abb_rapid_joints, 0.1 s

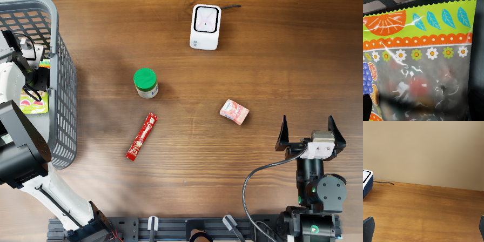R joints -4 0 0 0 0 -9, 244 -272 200, 100 -8 1, -8 -98 17, 101. L joints 26 119 87 -36 -6 30, 429 471 59, 30 24 -92, -5 -96 -27, 85. Camera 30 29 904, 30 0 -95, -2 -100 -1
T_ROB_R: MoveAbsJ [-4.4,0.4,0.4,0.2,-0.2,-9.2], vmax, fine, tool0;
T_ROB_R: g_MoveTo 101.4;
T_ROB_L: MoveAbsJ [25.6,119.4,86.7,-35.6,-6.0,30.4], vmax, fine, tool0;
T_ROB_L: g_MoveTo 84.8;

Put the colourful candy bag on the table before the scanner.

T_ROB_L: MoveAbsJ [25.6,119.3,86.4,-35.7,-6.0,30.0], vmax, fine, tool0;
T_ROB_L: g_MoveTo 83.8;
